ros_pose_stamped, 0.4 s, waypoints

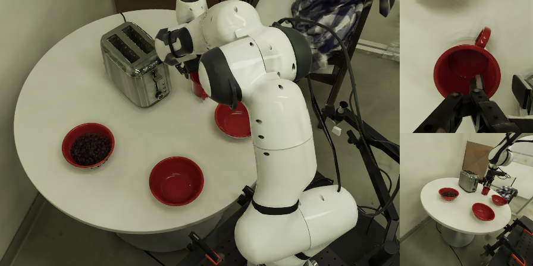R 605 -273 112, 1 -2 -100, 31 95 -2, 40. Camera -110 361 1295, 39 -35 -85, -68 -73 -1
pose: {position: {x: 0.6054, y: -0.2732, z: 0.1116}, orientation: {x: 0.159, y: 0.987, z: -0.011, w: 0.005}}
gripper: {position: 0.0402}

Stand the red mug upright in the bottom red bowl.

pose: {position: {x: 0.6096, y: -0.2672, z: 0.1167}, orientation: {x: 0.149, y: 0.989, z: 0.002, w: -0.002}}
gripper: {position: 0.0405}
